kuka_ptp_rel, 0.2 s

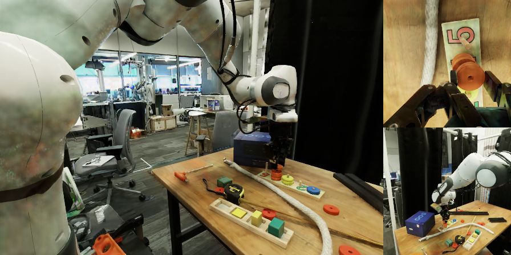R joints 19 44 -24 -91 20 130 86, 694 -17 69, 0 0 -100, 99 -17 0, 35. Camera 34 -300 355, 64 74 -21, 75 -66 -3

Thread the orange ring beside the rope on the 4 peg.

PTP_REL {A1 -0.12, A2 0.07, A3 0.05, A4 0.08, A5 0.00, A6 0.04, A7 -0.06}
GRIP(0.1)
